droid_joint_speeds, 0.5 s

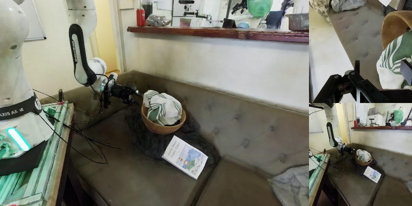R joints 54 47 2 -127 -93 107 101, 427 230 1, 82 -48 -31, -12 39 -91, 67. Camera 254 -492 391, 29 82 -49, 94 -34 -1

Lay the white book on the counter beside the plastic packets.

[-0.01, 0.09, -0.15, -0.13, -0.23, 0.09, 0.32, 0.24]
